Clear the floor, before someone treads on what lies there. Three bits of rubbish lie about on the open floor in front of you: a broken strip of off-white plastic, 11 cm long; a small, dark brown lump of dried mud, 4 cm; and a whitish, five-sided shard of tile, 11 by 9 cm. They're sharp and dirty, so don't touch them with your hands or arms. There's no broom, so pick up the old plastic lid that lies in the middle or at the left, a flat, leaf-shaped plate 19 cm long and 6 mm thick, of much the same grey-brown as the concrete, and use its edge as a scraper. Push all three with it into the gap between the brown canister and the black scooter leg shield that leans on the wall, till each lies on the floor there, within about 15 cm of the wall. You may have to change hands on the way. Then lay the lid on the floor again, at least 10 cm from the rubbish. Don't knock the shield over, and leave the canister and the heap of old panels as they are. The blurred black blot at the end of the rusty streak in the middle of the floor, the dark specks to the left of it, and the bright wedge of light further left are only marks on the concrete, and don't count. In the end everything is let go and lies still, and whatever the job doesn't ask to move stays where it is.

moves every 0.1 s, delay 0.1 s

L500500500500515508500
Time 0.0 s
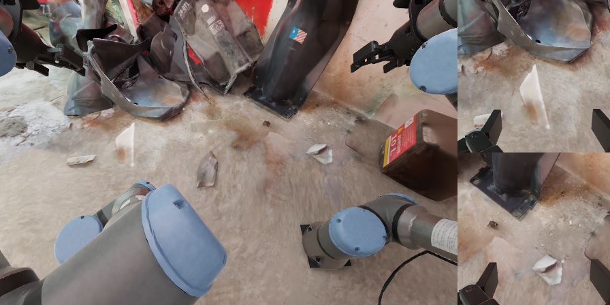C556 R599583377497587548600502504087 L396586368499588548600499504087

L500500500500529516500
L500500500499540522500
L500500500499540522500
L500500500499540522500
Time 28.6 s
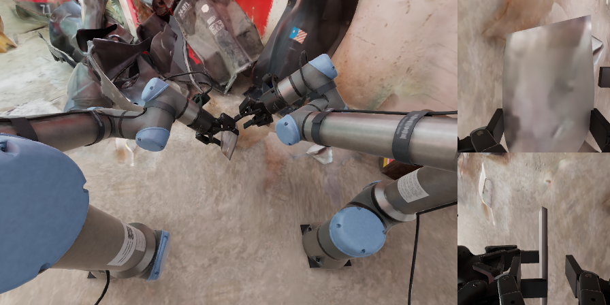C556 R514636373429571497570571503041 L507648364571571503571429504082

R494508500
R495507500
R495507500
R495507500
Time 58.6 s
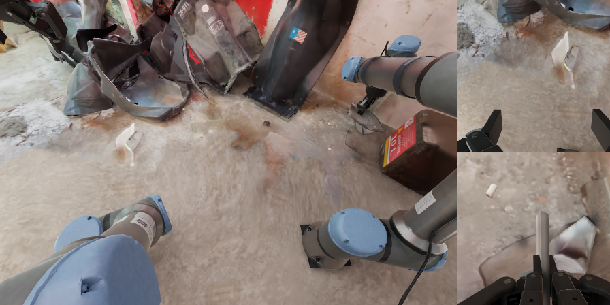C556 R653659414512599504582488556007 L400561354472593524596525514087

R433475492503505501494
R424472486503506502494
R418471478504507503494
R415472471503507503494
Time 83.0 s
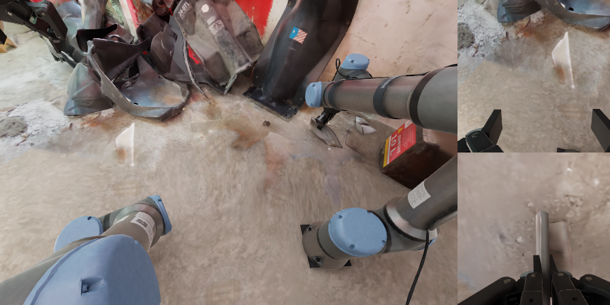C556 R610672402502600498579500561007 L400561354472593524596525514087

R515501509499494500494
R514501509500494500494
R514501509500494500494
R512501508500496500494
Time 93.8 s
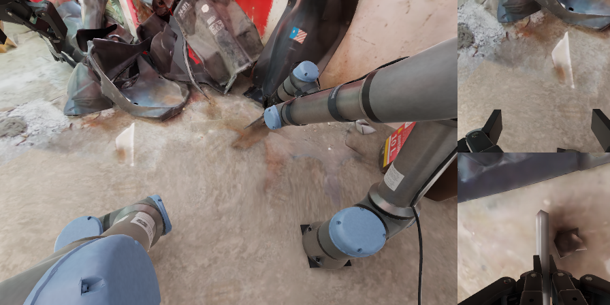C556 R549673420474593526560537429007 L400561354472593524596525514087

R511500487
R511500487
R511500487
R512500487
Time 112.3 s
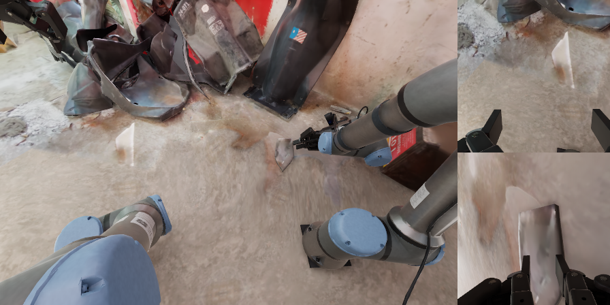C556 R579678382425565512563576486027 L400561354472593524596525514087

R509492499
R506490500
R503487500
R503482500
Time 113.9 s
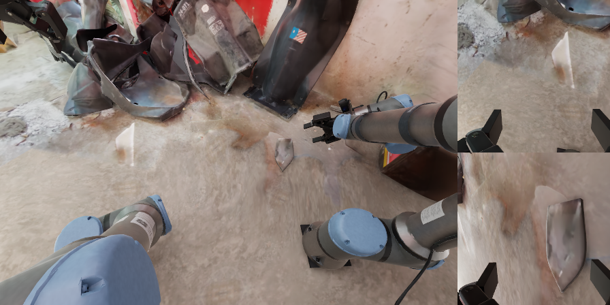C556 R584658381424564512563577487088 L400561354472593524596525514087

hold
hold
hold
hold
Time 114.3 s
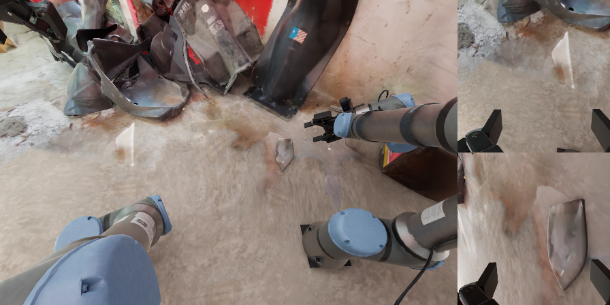C556 R584657381424564512563577487088 L400561354472593524596525514087

hold
hold
hold
hold
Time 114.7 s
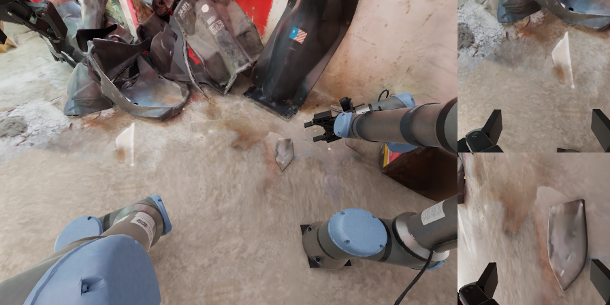C556 R584657381424564513563577487088 L400561354472593524596525514087

hold
hold
hold
hold
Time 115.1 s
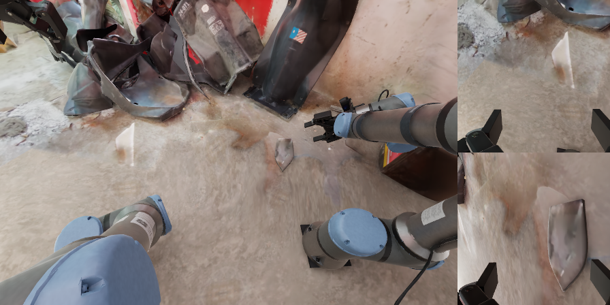C556 R584657381424564513563577487088 L400561354472593524596525514087

done
